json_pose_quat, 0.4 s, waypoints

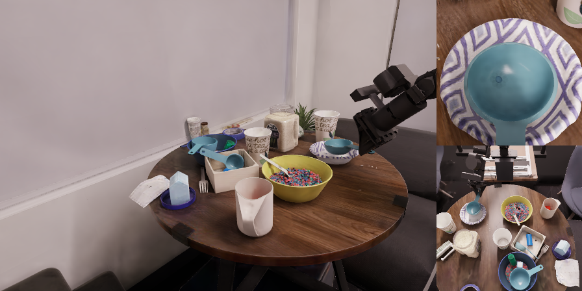R 417 -138 65, 66 -20 -72, -27 -96 2, 17. Camera 214 619 391, 68 -63 -38, -70 -71 -8
{"arm": {"position": [0.417, -0.138, 0.065], "rotation": [0.059, 0.920, -0.125, 0.366], "gripper": 0.017}}

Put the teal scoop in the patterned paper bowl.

{"arm": {"position": [0.423, -0.140, 0.070], "rotation": [0.054, 0.914, -0.120, 0.383], "gripper": 0.004}}
